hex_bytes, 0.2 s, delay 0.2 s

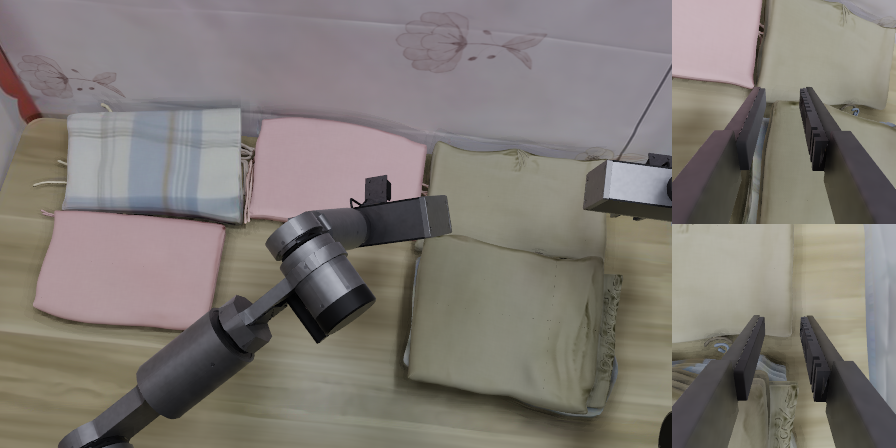R 369 814 416, 6 94 32, 99 -1 -16, 22. L 95 821 410, 43 78 45, 89 -45 -7, 21. Camera 964, 0 90 44, 100 0 0

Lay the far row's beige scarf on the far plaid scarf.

92580D97B7FD86581CC3C8737CC9627F684878DC38
